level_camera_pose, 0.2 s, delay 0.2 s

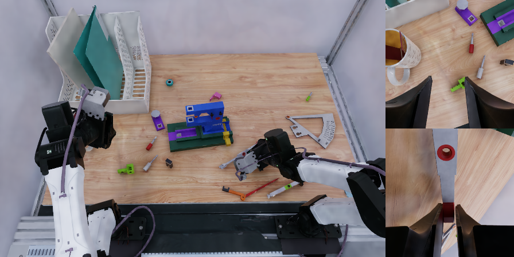R 239 885 485, -33 73 60, -41 -68 60, 13. L -256 682 426, 25 57 78, 94 4 -33, 37. Camera 920, -1 85 53, 100 1 0
R560721371467573560459432560013 L436670356525557578594504467037

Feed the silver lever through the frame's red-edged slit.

R559720372466571562460430559000 L436670356525557578594504467036
